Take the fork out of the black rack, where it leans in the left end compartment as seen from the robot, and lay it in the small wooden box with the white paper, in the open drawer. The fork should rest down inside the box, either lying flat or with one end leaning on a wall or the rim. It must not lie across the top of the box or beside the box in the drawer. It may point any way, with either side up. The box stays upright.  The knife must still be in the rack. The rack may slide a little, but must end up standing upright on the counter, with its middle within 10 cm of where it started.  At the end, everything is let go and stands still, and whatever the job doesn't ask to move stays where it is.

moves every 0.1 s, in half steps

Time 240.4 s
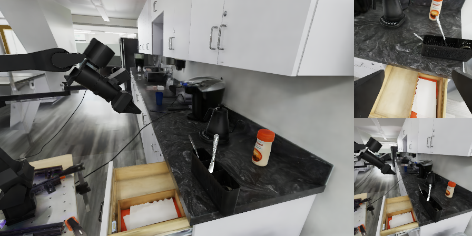C521 R465550397566564540551500414086

R507506504498498496500
R515512507497496493500
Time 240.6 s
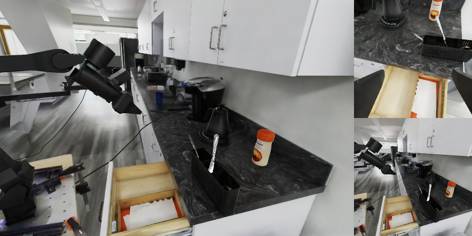C521 R466550397566563540551500414086

R529524513492494486495
R543534519490490482495
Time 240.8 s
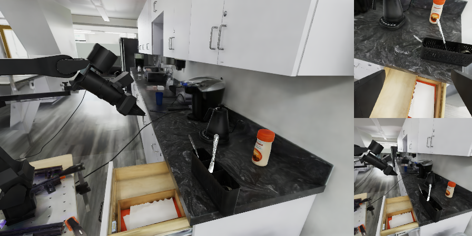C521 R468552398568562540553497415083

R559548526485486475491
R570556531482482468500
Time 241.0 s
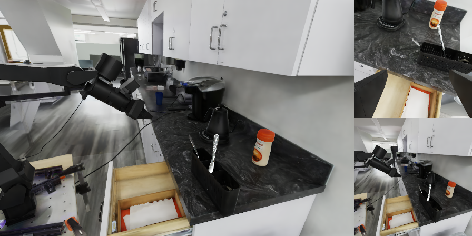C521 R476559401572557541558485420075

R577564535478480466489
R577566535479480464500
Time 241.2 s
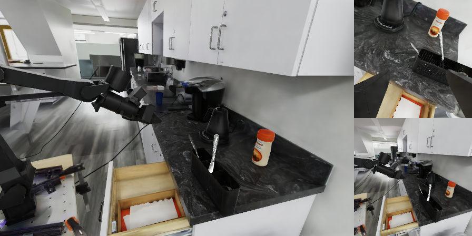C521 R483566405575551542561472425068

R579566536479480464490
R579564536479480464500
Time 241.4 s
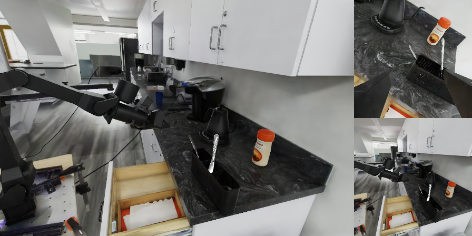C521 R491573408578544544562460432062

R577562535479480464490
R574562535481480465495
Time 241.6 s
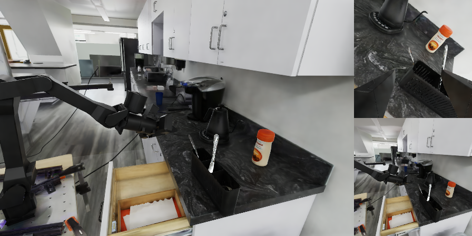C521 R499579412579538547561448440054

R562552528484484472493
R553540525487488476500
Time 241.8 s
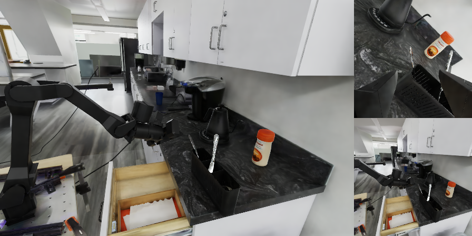C521 R505585415580534550559439446053

R536526517491492483500
R523518512493494489500
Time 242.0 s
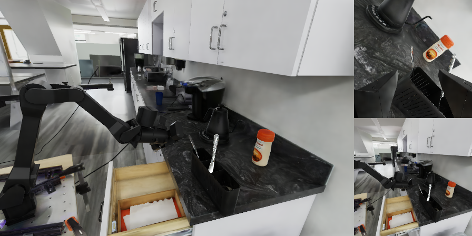C521 R508588416580531551557435450052

R511506504496496495500
R504500500
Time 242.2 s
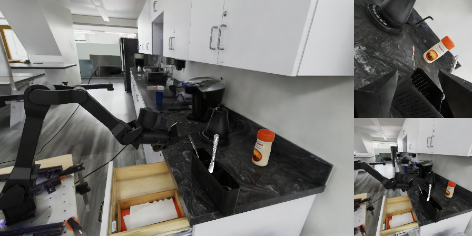C521 R509588417580531552557434451052

hold
hold
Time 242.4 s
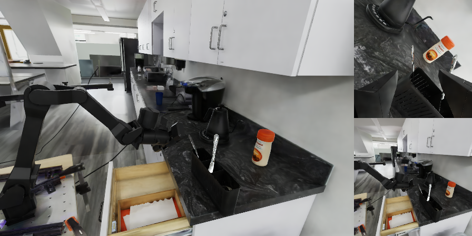C521 R509588416580531552557434451052

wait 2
R506504506
R514510508
